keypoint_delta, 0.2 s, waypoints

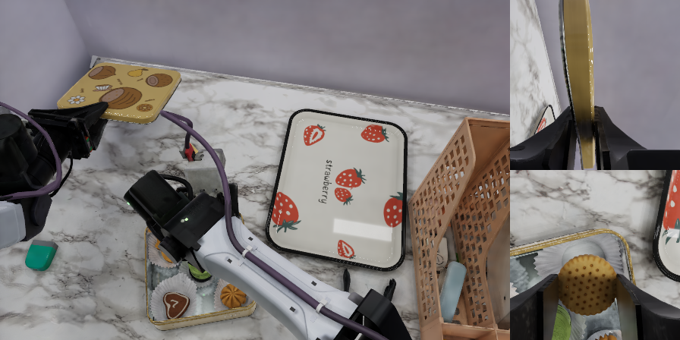R -62 679 313, 17 74 65, 98 -19 -5, 48. L -278 562 483, 17 20 96, 2 -98 20, 12. Camera 752, 0 84 54, 100 0 0

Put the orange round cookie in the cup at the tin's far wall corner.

R500520505516502495492503496 L500500500499512498500488503
